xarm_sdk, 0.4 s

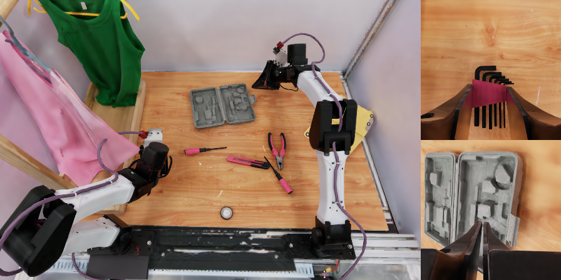R 586 -142 96, 50 66 -56, 23 -73 -65, 4. L 271 222 46, 79 10 -61, 7 -100 -7, 35. Camera -118 11 854, 51 3 -86, 2 -100 -2
right.set_servo_cartesian([586.2, -141.5, 95.8, -131.0, -31.0, -13.3])
right.set_gripper_position(41)
left.set_servo_cartesian([270.8, 222.2, 45.9, -173.4, -52.2, -1.2])
left.set_gripper_position(336)

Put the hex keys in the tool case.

right.set_servo_cartesian([586.1, -141.7, 95.8, -131.0, -31.0, -13.3])
right.set_gripper_position(48)
left.set_servo_cartesian([346.4, 115.5, 122.8, -179.2, -57.5, -24.5])
left.set_gripper_position(0)
